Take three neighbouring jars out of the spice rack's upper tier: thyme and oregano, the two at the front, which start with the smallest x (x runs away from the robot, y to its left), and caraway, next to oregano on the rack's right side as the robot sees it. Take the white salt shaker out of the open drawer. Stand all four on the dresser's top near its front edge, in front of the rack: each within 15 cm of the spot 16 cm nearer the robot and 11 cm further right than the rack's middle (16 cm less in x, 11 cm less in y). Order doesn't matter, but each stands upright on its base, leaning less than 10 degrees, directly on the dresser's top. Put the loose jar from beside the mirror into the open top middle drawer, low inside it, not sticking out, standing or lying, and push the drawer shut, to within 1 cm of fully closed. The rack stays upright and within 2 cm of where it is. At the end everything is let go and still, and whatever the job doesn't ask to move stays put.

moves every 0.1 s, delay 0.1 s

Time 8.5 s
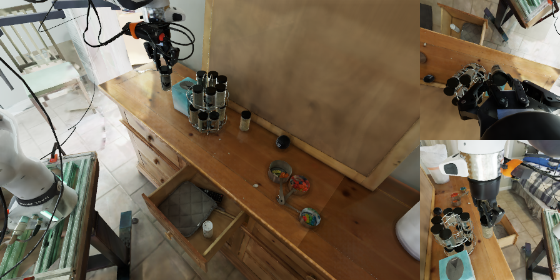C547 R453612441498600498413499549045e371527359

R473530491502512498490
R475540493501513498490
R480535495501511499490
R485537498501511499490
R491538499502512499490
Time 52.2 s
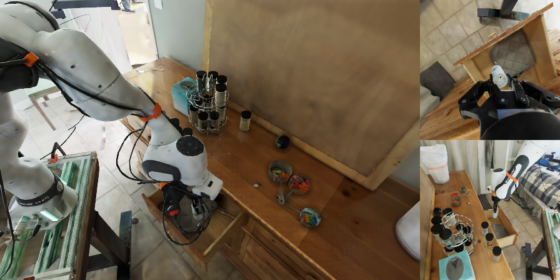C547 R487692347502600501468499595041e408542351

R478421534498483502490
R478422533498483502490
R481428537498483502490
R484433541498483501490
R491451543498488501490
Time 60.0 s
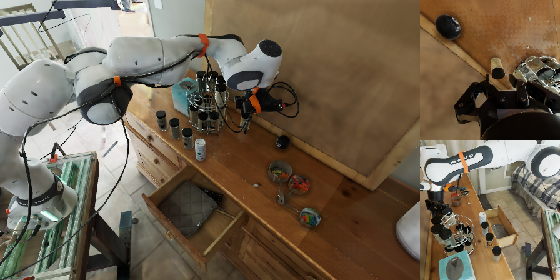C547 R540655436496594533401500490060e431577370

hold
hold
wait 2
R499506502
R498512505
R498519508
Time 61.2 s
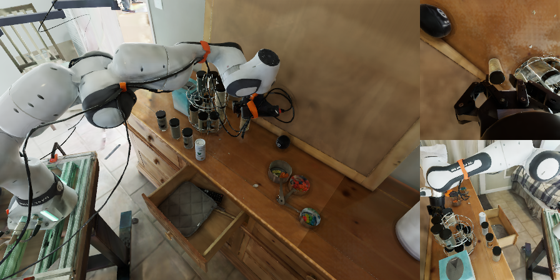C547 R538663439493594534401497489060e432580370

R506507505500501497500
R506503504500501497500
R506501504500501497500
R506501504500501497500
R506501504500501497500
R506501504500501497500
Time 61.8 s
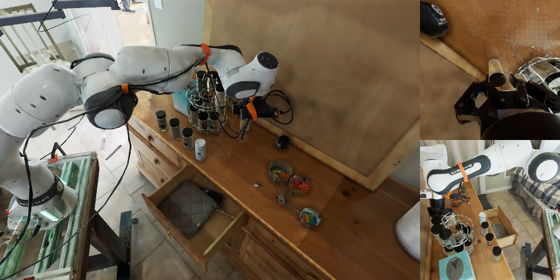C547 R538665439494594534401497489060e432581371

R505502503
R503502501
R502502500
R501501498
R501500498
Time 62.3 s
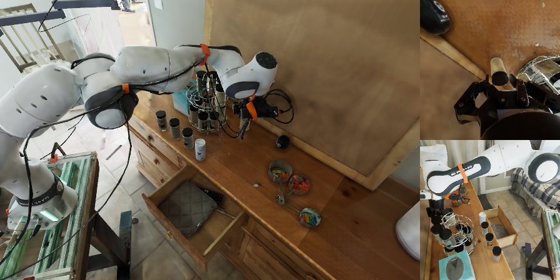C547 R539665441496594535400499490060e432582371

R500500498
hold
hold
hold
R500499499500500500460
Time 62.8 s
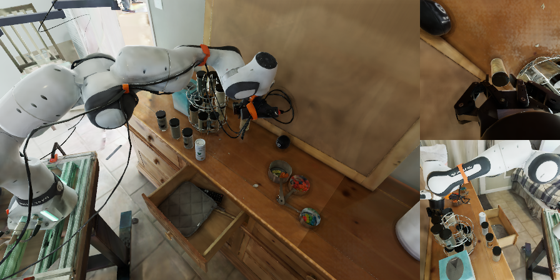C547 R539666440496594534400499490060e432582372

R500499499500500500460
R500499499500500500460
R499499500500500500460
R499499500500500500460
R499498500500500500460
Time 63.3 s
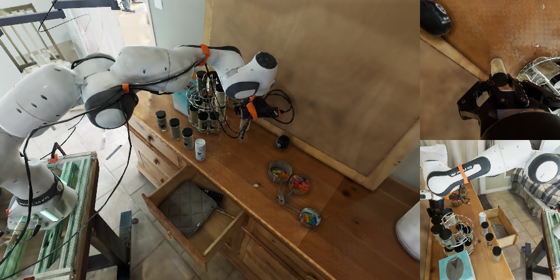C547 R539666440496594534400499490044e432582372

R499489499500500500460
R499480499
R496466487500502500490
R492455475500504500490
R485462461500508501490
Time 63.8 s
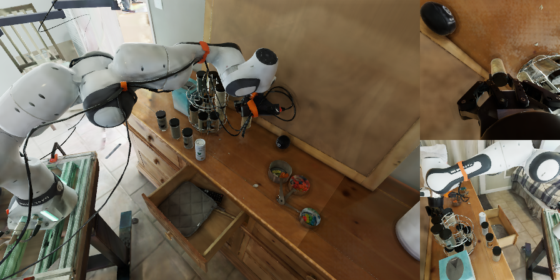C547 R541661440498594534400501492044e431579371

R479474451500512502490
R473487447500515503490
R473496460501512503490
R470499462501513503490
R470499462501514502490
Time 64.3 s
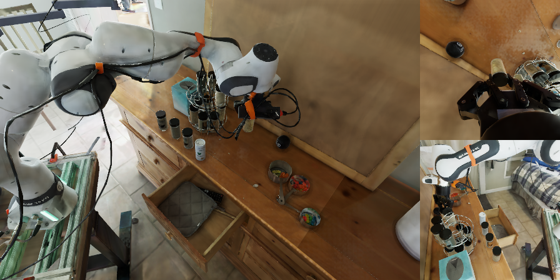C547 R539653424504594533400502506044e426564364

R469498458501516502490
R472497466502513502490
R471496464502513502490
R471496463502514501490
R469497459502516501490
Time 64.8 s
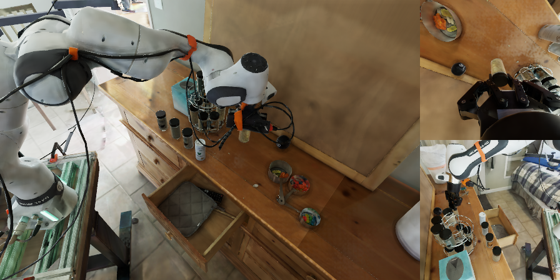C547 R534653410509595532403501524044e419553359

R472496468502513501490
R471496468502513501490
R470496467502514500490
R468497463502516500490
R472497471502513500490
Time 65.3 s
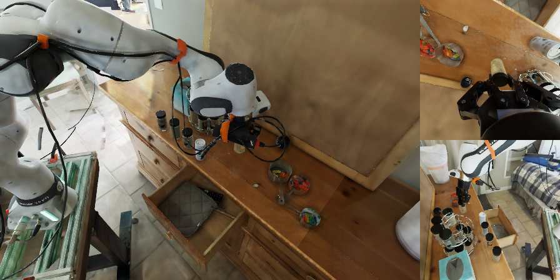C547 R528654395514594530409501541044e412545355

R470497470502513501490
R470497468502514500490
R469497464502516500490
R473497472502512500490
R472496471502513500490
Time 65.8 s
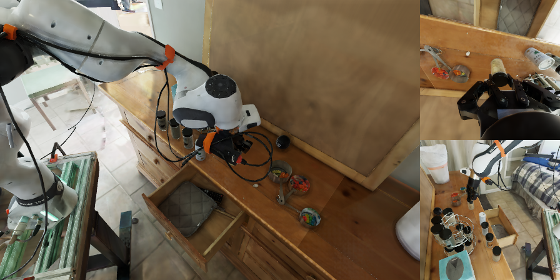C547 R521655381519594527418501557044e404539352

R472496470502514500490
R470497465502516500490
R474496473501512500490
R473496472501513500490
R473496471502514500490
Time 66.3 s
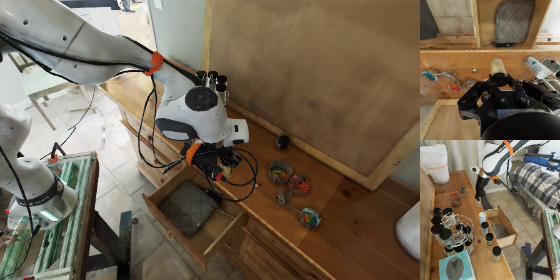C547 R514655368523595523429501571044e398535349

R471497466502516499490
R476497473502512499490
R475499472501513499490
R475501471501514500490
R473504467501516500490
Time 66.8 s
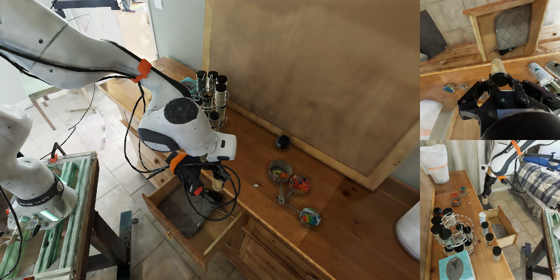C547 R507656355528594518443501582044e392532347

R478503475501512500490
R480512479501512499490
R482521483502513499490
R482530482502516499490
R487526487501512500490
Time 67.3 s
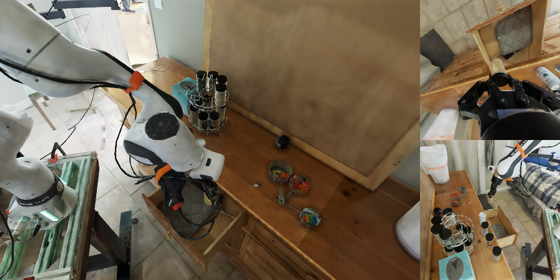C547 R500661344531594513459500591044e390531346

R492532492500512500490
R496537496501514500490
R498545498501516499490
R499538502501512500490
R500541504501512500490
